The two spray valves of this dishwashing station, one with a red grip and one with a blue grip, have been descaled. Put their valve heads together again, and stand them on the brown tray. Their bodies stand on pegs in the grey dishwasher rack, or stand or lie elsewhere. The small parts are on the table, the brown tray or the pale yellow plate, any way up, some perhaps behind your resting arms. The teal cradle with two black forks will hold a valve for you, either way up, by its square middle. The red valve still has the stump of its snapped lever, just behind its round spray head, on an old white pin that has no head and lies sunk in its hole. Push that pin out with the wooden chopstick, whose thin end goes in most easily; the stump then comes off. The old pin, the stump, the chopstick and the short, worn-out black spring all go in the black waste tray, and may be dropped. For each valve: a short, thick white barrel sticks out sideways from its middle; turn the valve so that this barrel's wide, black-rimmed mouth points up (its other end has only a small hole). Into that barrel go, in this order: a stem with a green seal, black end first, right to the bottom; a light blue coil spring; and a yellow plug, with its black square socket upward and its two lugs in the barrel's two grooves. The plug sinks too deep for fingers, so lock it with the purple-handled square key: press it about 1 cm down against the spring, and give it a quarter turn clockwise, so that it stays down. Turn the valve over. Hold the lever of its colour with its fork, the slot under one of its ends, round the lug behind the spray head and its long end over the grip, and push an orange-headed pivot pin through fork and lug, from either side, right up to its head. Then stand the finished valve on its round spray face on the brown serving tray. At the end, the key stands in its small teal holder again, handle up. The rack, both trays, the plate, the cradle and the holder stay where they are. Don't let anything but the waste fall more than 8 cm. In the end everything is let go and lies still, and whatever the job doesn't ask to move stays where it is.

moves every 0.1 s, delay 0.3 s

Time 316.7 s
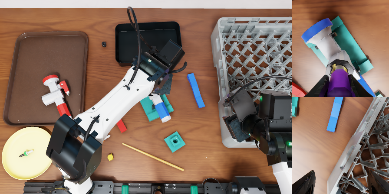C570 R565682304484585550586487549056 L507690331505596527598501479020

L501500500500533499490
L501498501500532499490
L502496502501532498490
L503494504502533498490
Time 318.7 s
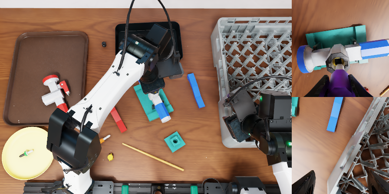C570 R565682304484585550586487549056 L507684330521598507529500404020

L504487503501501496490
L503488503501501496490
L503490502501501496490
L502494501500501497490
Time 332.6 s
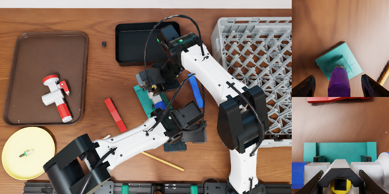C570 R504699330456587479459501591036 L527709289526596500503500400049

R501471508504501503490
R501481506503501502490
R501488504
R501492501501500501490
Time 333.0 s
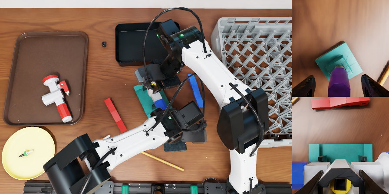C570 R504693330456587479459501591036 L527709289526596500503500400049

R501492502
R501492502
R500492503
R500491503
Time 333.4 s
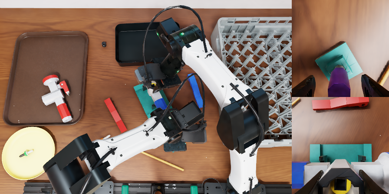C570 R504692329456587478459502591036 L527709289526596500503500400049

R500492503
R500492503
R500492504
R500492504
R500493504
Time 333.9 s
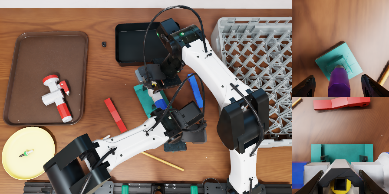C570 R504692329457587478459502591036 L527709289526596500503500400049

R500495502
R501497501
R500497501
R500498500
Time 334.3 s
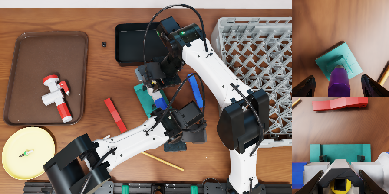C570 R504691330456587479459501591036 L527709289526596500503500400049

R500498500
hold
hold
hold
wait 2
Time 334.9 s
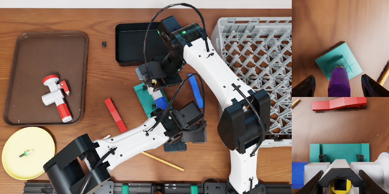C570 R505690330456587480459500591036 L527709289526596500503500400049

R499490500499502502490 L502488502502500498500
R499480501498504504490 L505475505503500496500
R497477504496509508490 L501462505502499496500
R495479507495513511490 L496457503501499496500
R496486505494513510490 L493467501
R495492504492514511490 L484476496496493497500
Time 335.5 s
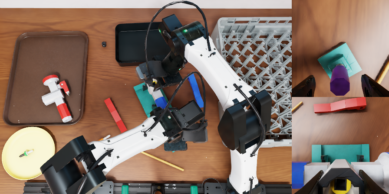C570 R505686330452585480461500592036 L528703289528596502503501400049

R495497501489516512490 L475482490491487498500
R496501499489513510490 L476488490491487498500
R496500498487515511490 L475490490488484497523
R495498500486516513490 L470495489484481497523
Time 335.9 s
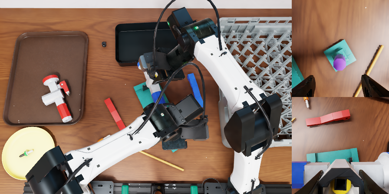C570 R504680334439578486474497596036 L524691288532595502507500400049

R495497501485519515490 L467495490481478497511
R495498501483520516490 L470493491481478496500
R495499499482520517490 L474494492480478496500
R495500498480520517490 L475496492479479496500
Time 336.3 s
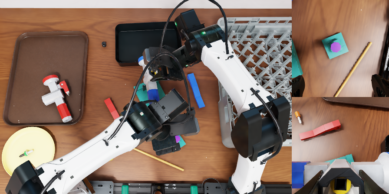C570 R503679336430570491486499599036 L517683287538592500521491403072

R496501498479520517490 L478496495479479496500
R496502498478519517490 L481494497479479495500
R497504498477519516490 L484492499480479494500
R498507499477520516490 L486488502481480493500
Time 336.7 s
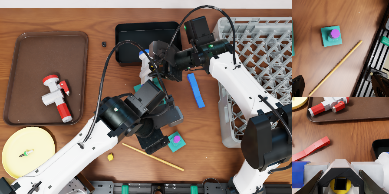C570 R501677340417556503506503600036 L509677287545589496541475412072

R498508499477520516490 L488487503481480492500
R497510499476520516490 L489486505482480492500
R497515501474520516490 L491487507481480492500
R497520504474520515490 L491488508481480492500
